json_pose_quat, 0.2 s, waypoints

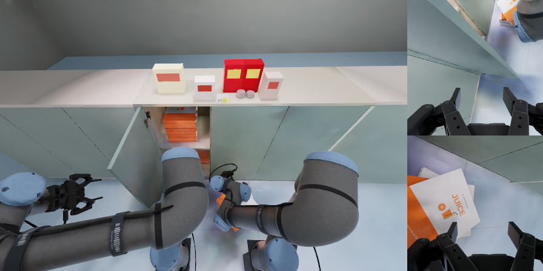R 344 -152 -104, 21 -55 -81, 17 -79 59, 77. L 188 506 270, 53 -32 -78, -85 -22 -48, 65. Camera -55 53 876, 67 4 -75, 3 -100 -3
{"right": {"position": [0.344, -0.152, -0.104], "rotation": [0.301, 0.944, 0.115, 0.075], "gripper": 0.077}, "left": {"position": [0.188, 0.506, 0.270], "rotation": [0.056, -0.711, 0.621, -0.326], "gripper": 0.065}}

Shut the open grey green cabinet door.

{"right": {"position": [0.336, -0.213, -0.070], "rotation": [0.195, 0.966, 0.144, 0.090], "gripper": 0.084}, "left": {"position": [0.252, 0.484, 0.269], "rotation": [-0.094, -0.727, 0.618, -0.284]}}
